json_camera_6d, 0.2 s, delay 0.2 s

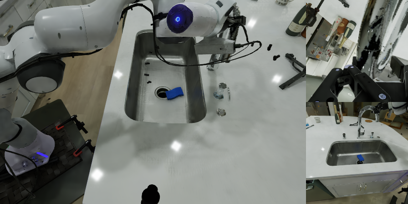R 303 -299 690, 70 -25 67, -71 -17 68, 63. Camera 744, 0 -58 -81
{"arm": {"position": [0.303, -0.299, 0.690], "rotation": [0.063, 0.953, 0.297, -0.712, -0.166, 0.683], "gripper": 0.063}}

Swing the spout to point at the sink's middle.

{"arm": {"position": [0.253, -0.332, 0.715], "rotation": [-0.210, 0.871, 0.444, -0.625, -0.469, 0.624], "gripper": 0.062}}
